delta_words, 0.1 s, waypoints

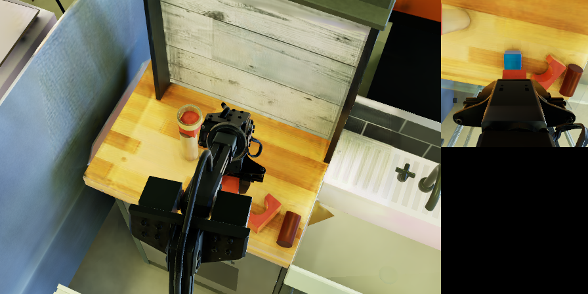R 16 822 359, -3 100 -9, 98 1 -21, 30. Camera 912, 0 89 46, 100 0 0

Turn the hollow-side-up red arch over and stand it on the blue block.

R down 10 away 8 tipnear 18 tipleft 3 close 30
